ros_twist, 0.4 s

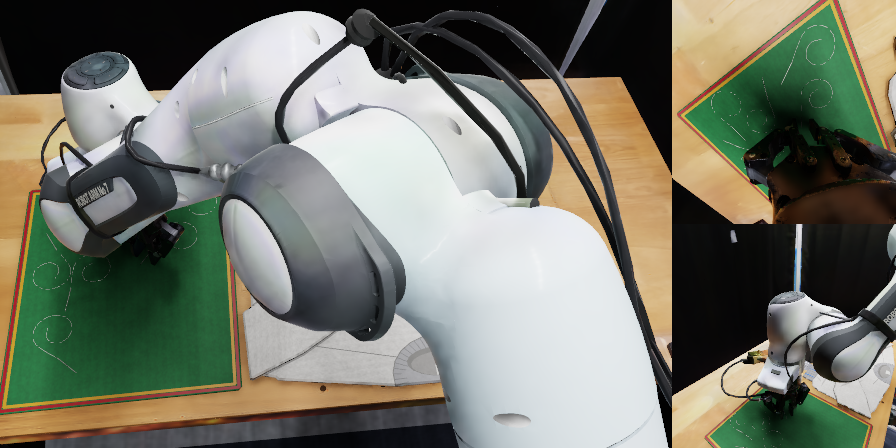R 540 392 15, -1 -1 -100, -48 -88 1, 23. Camera -8 214 856, 57 -10 -81, -6 -100 8

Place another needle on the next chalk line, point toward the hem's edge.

twist: {linear: {x: 0.000, y: -0.002, z: 0.011}, angular: {x: 0.00, y: -0.01, z: -0.01}}
gripper: {position: 0.000}
